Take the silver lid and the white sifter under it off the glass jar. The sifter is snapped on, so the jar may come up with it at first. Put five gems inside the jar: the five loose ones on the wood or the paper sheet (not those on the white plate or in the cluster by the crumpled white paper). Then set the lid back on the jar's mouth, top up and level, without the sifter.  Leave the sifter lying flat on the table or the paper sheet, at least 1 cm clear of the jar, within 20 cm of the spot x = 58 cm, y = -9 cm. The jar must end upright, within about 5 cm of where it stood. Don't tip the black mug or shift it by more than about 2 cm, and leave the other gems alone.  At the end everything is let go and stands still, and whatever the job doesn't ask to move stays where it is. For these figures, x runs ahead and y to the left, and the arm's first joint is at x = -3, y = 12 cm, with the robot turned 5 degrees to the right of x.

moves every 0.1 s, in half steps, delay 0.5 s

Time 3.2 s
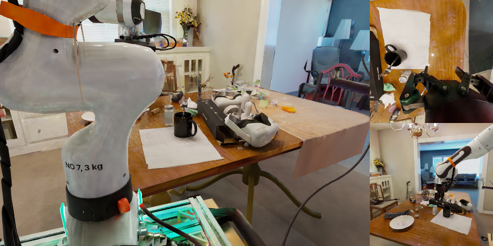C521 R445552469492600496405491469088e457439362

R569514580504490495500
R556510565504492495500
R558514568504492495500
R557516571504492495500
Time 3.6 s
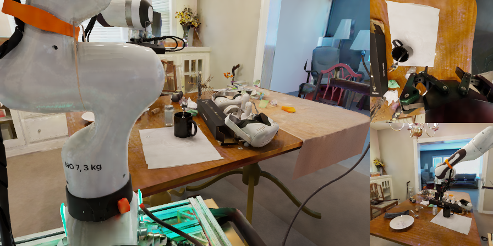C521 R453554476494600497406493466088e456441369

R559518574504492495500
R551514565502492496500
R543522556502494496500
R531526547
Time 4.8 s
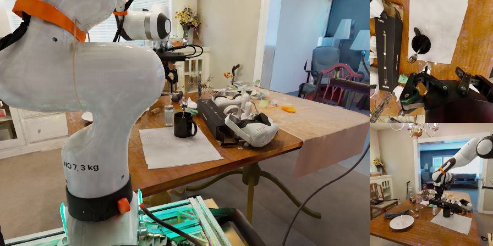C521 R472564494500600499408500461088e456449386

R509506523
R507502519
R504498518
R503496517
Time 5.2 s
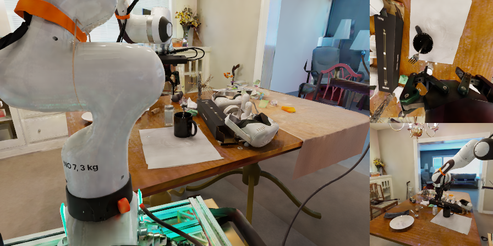C521 R474566496500600500408500461088e456451389

R503496517
R504498514
R503500510
R500502504
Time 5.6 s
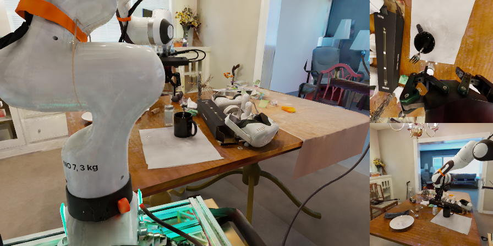C521 R475567497500600500408500461088e457451390

hold
hold
hold
R498498497
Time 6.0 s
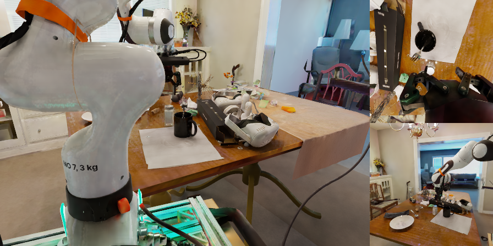C521 R475566499499600501408500460088e457452391

R498498497
R498498497
R498498497
hold
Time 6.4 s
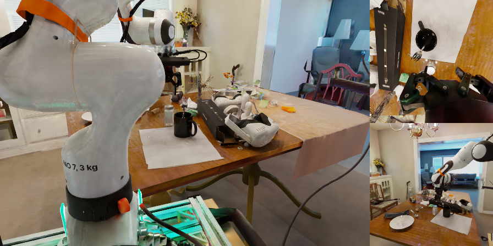C521 R475567499499600501409500459088e457453392

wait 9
R504508518
R509520541
R514530562
R519542577
R516540565
R513548560
R511550552
R508548549
R507548538497498499487
R506544529497498499487
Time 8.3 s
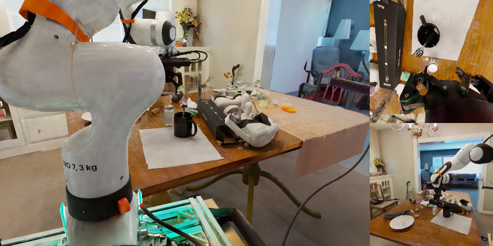C521 R477569506499600502408500460088e457456396

R504540521497498499490
R503534520
R503532517
R503530517
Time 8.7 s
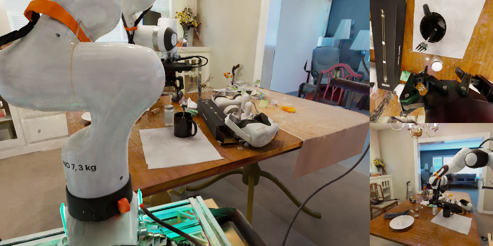C521 R478574510499600502408500460086e457461401

R503532517
R503528517
R504522518
R504518518
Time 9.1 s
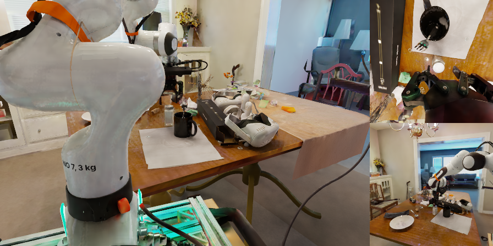C521 R478579511499600500408500460074e457464404

R503514520
R503514520
R503514520
R503514517
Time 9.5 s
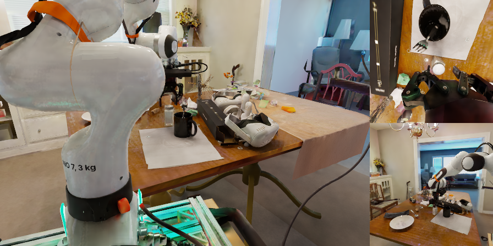C521 R478581511499600499408499460074e457465405

R503512512
R502508508
hold
hold
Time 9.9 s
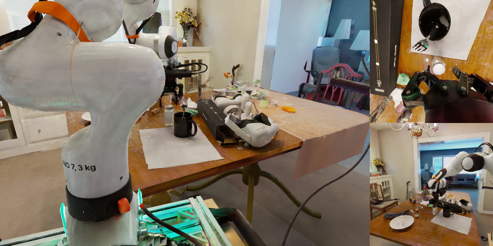C521 R478581512499600500408499460074e458466405

R499494498
R500496496
R500496496
R499498494
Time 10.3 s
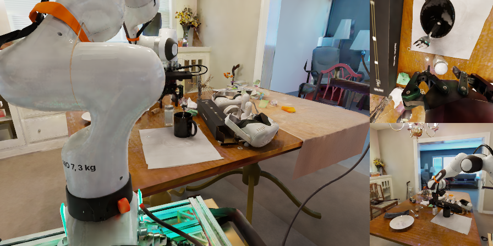C521 R478583514500600500409500460074e458467407

R499498494
R499498494
R499498494
R499498494
R499498494
R499498494
R499498494
R499498494
R499498494
R499496494
R500496496
R499496498
R499498498
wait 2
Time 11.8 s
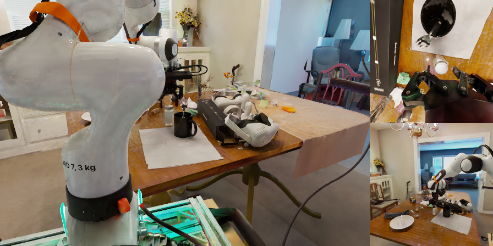C521 R478583514500600501409500460074e458468407

hold
hold
R501500502500500500460
R501500502500500500460
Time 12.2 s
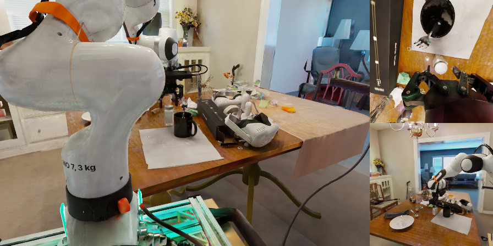C521 R478583513499600501409500460074e458467407

R501500502500500500460
R501500502500500500460
R501500502500500500460
R501500502500500500460
R501502502500500500460
R501502502500500500460
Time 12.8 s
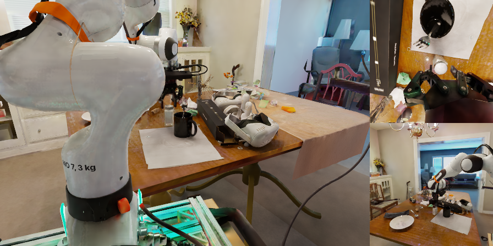C521 R478583513499600501409500460053e458467406

R501502502500500500460
hold
hold
hold
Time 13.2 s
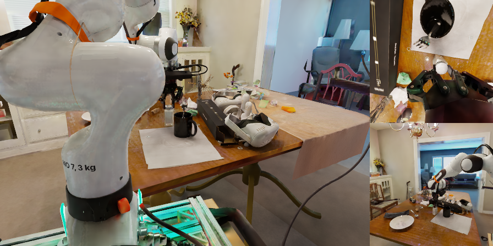C521 R478582513499600501409500460042e458467406

hold
R501490502
R500478500
R500466500
R500454500
R480458521500504500490
R463468543500508500490
R445480564499512498490
R436504576499518498490
R435528586498520497490
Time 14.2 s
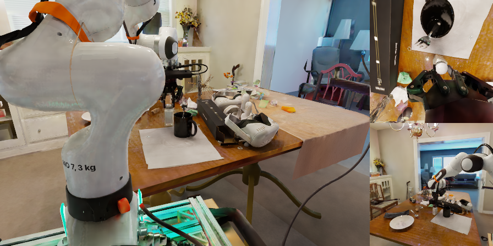C521 R478581514499600501409500460042e458466406

R437546590498522497490
R459544572498518497490
R471562560498514497490
R479576550498510497490
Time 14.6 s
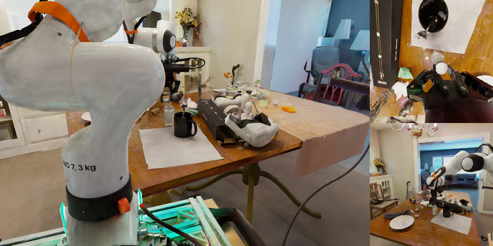C521 R472574519498600502408499462042e456468407

R480590547499510498490
R483572538501508497490
R487576533501508497490
R494572529502506496490
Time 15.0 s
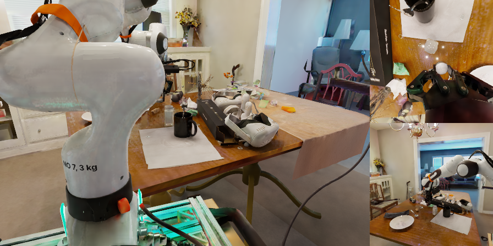C521 R464580527498600501405499468042e454477413

R495570526503506498490
R497566525503506498490
R496558524503506498490
R497542525506506499490
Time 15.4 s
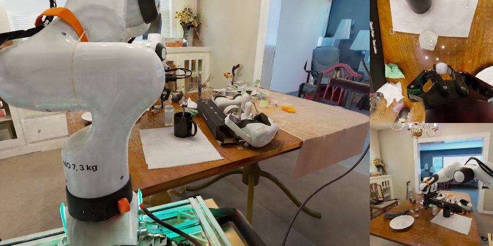C521 R462591530498600499405498470042e453485417

R496534524506506499490
R497528523504506500490
R496522521503506498490
R496520521503506498490
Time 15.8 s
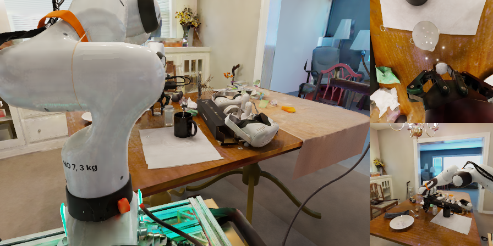C521 R462600530499600498405498470042e453490419

R497518518503506498490
R497518518503506498490
R497516518503506498490
R497514518504506500514
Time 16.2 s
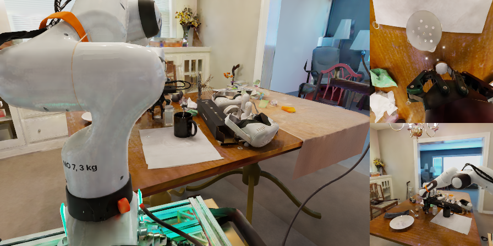C521 R462603531499600499405499470042e453493420

R497514518504506500509
R497512518504506500509
R497512518503506498500
R498510515
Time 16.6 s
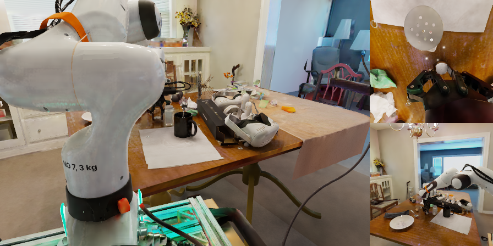C521 R462604531499600499405499470042e453494421

R497508511
R500506507
hold
hold
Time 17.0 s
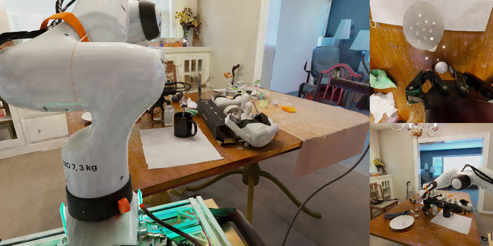C521 R462605532499600500404499471051e453495421

R502498499
R502498496
R502500496
R502504496
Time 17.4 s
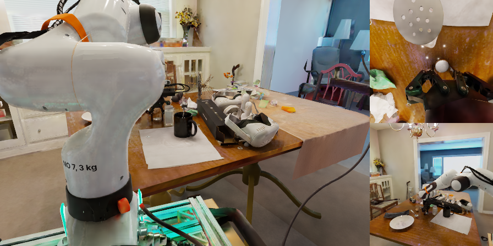C521 R461606533499600501404499473051e453497421

R502508496
R502510496
R502512496
R502516496
R502516496
R502516496
R502516496
R502516496
R502516496
R502516496
R502516496
R502516496
R505470492
R507426489
R519386477
R527350460500504500500
R544342429496510500505
R533382424494508501505
R539392406492510502500
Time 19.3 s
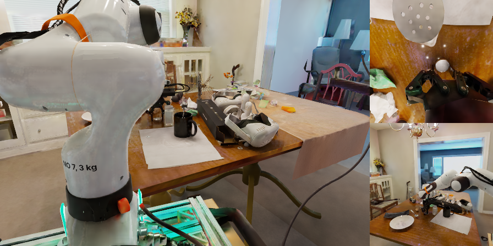C521 R461605534499600501404500472051e454495421

R547408389492514502505
R560412372492518502505
R552446384492516502500
R532478403495510503500
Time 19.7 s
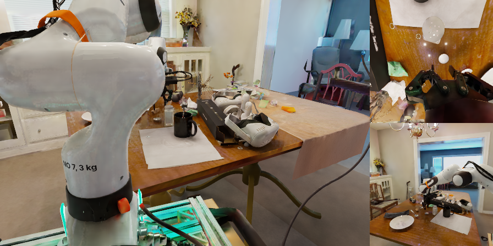C521 R467586534501600504403502475056e454486417

R513506424496506505500
R502520442
R501520455
R500512462
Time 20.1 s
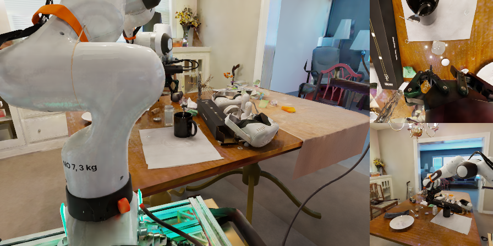C521 R475575524501600503402502482061e456474411

R499506468
R498502471
R501502471
R500500472
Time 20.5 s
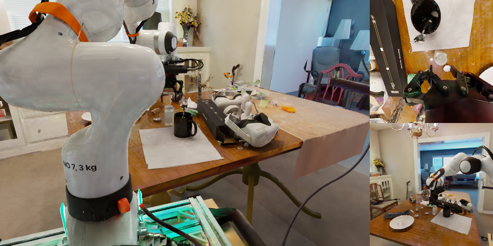C521 R478578518501600501401501485061e457469408

R499496475
R495492477
R495488480
R495488480
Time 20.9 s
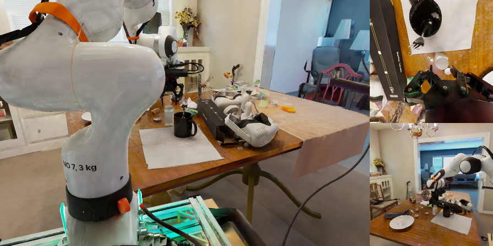C521 R479581516501600500401501485061e457469408

R495488480
R495488480
R494490483
R494492487
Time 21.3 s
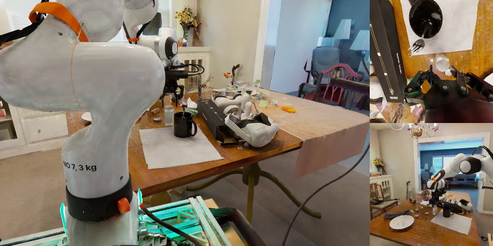C521 R479582516501600501401501486061e457468408

R496496493
hold
R499504503
R500504504
R500504504
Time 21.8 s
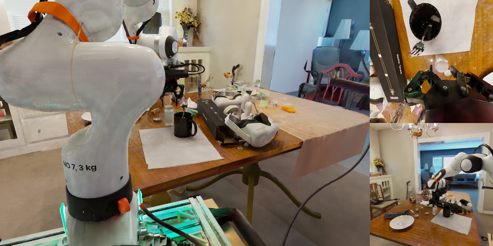C521 R479580513500600501401500485061e457467406

R501504506
R503504505
R503504505
R503504505
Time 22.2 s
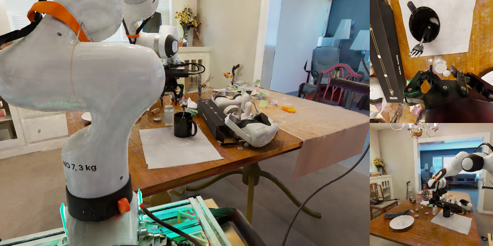C521 R478580513499600501401499485061e457466405

R500504504
R500504504
R500504504
R500502504
R500502504
R500500504
R500500504
R500498504
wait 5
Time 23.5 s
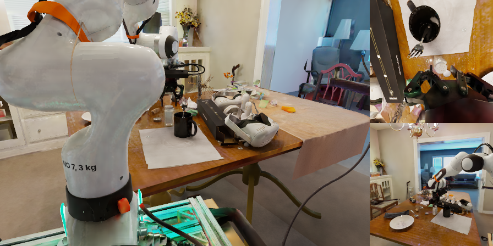C521 R479581513499600501401499485061e457466406

R501500497499502498466
R501500497499502498466
R501500497499502498469
R501500497499502498478
R499500498499502498487
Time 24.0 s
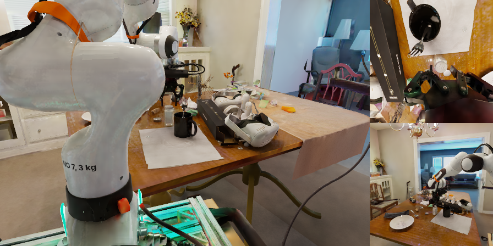C521 R479580513499600501401499485061e457466406

R501500497499502498494
R501500497499502498494
R501500497499502498494
hold
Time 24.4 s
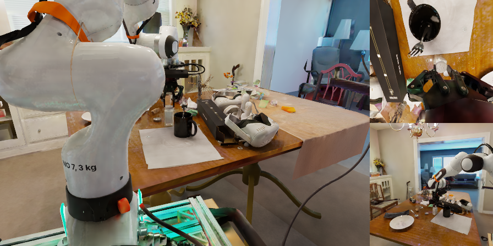C521 R479580513499600501401499485033e457466406

hold
hold
hold
hold
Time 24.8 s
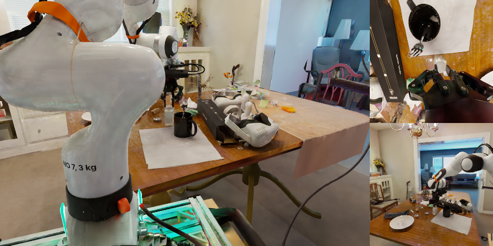C521 R478580513499600501401499485033e457466406

hold
hold
hold
R502504499500500500481
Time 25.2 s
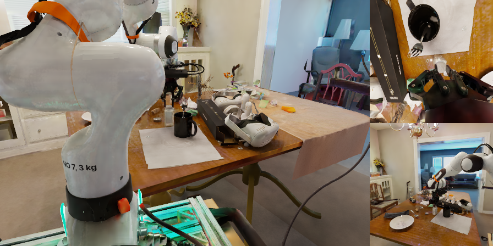C521 R478580513500600501401500486033e457466406

R502508499
R502508499501500495490
R503508498502500487490
R503508498504500479490
R502506499505500474490
R502506499509498469490
R502504499510498466490
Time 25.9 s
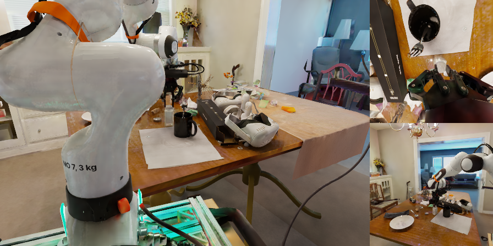C521 R478580513500600501401500486033e456466406

R500502496510498466490
R497500495510500466490
R498496497508500479490
R496494498505500490490
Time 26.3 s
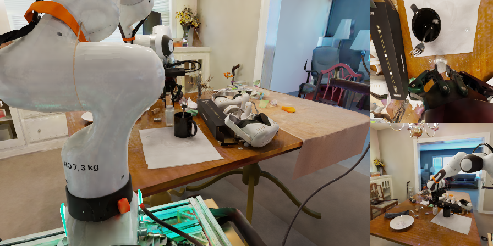C521 R479580513513599501402513485033e452466405

R501486502
R505478501
R504480502
R497482502
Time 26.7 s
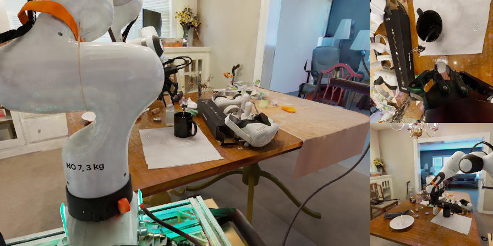C521 R479579513531595503406531486033e446466404

R493484500
R491486501
R492488498
R492490498
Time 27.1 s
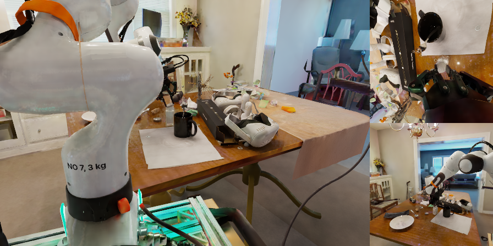C521 R480578513533594504407533487033e444466404

R493494497
R494498494
R496504493
R498504492
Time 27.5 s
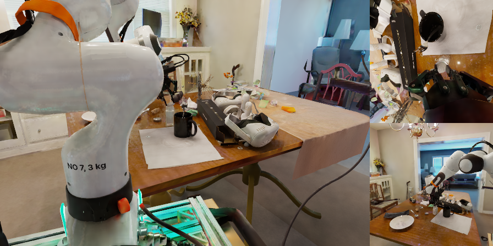C521 R480577514533594505407533487033e445465404

R500504496
hold
hold
hold
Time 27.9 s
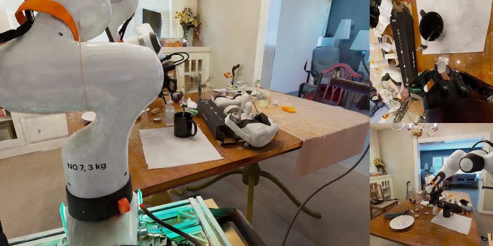C521 R479575514532595505406533487033e445464403

hold
hold
R472502508500498507490
R442504512498498513490
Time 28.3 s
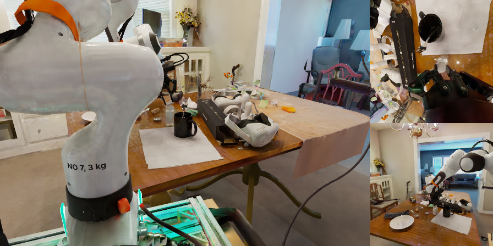C521 R479576513532595505406532487033e445464403

R429502515498500515490
R415510519496500521490
R412518521496502524490
R416522520494502525490
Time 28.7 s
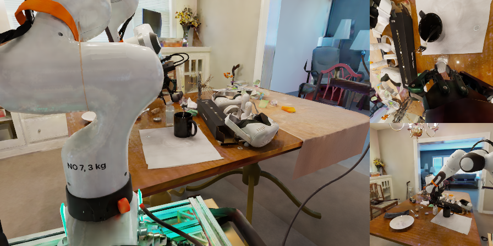C521 R479576513532595505406532486033e445464403

R420536523492502526490
R422550526491502527490
R429560529492502526490
R443580530492502521490
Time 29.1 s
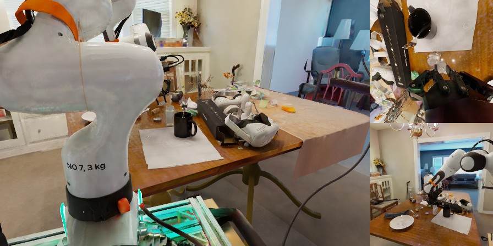C521 R467577515523597506404524485033e445464403

R457594526493502516490
R468598524493502511490
R480580524495502508490
R488570526497502507490
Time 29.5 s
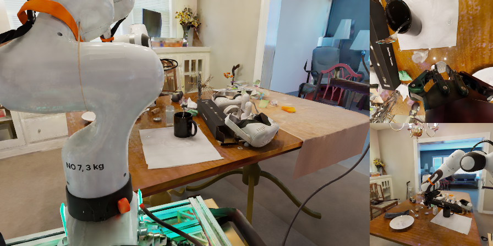C521 R454580516510599505402511484033e445466404

R492562526500502507490
R494558525500502507490
R495554522500502507490
R496550521
